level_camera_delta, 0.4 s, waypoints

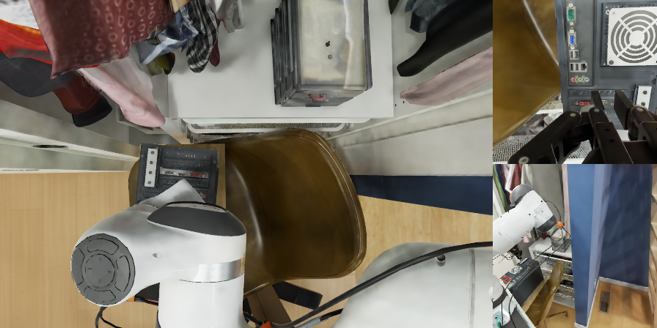R -75 703 -77, 10 99 5, -99 9 12, 21. Camera 731, 8 100 2, 100 -8 0

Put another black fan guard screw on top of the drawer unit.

R419560445495498511499
